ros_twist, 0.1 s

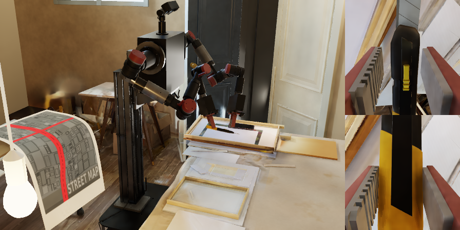R 366 -101 121, 40 -22 -89, 48 -78 41, 26. L 459 -44 118, -4 -48 -88, 47 -78 41, 25. Base. Head 0 58. Camera 797 -1902 853, -32 88 -34, 94 34 0

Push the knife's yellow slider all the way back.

right_twist: {linear: {x: 0.000, y: 0.000, z: 0.000}, angular: {x: 0.00, y: 0.00, z: 0.00}}
right_gripper: {position: 0.000}
left_twist: {linear: {x: 0.000, y: 0.000, z: 0.000}, angular: {x: 0.00, y: 0.00, z: 0.00}}
left_gripper: {position: 0.021}
cmd_vel: {linear: {x: 0.000, y: 0.000}, angular: {z: 0.00}}
head: {pan: 0.00, tilt: 0.00}
